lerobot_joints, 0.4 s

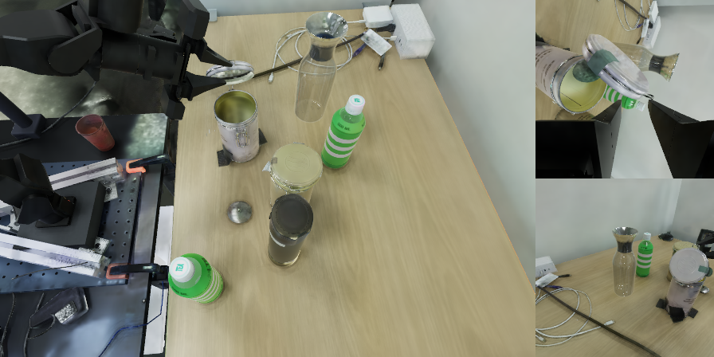R joints 30 75 51 -7 12 -95, 369 166 242, 84 23 -50, 42 33 85, 31. Camera 417 -244 616, 4 46 -89, 100 -7 1
{"j1.pos": 29.6, "j2.pos": 75.0, "j3.pos": 51.1, "j4.pos": -6.9, "j5.pos": 12.3, "j6.pos": -94.6, "grip.pos": 36}

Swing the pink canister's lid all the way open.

{"j1.pos": 34.2, "j2.pos": 77.1, "j3.pos": 54.9, "j4.pos": -9.1, "j5.pos": 16.1, "j6.pos": -87.0, "grip.pos": 36}
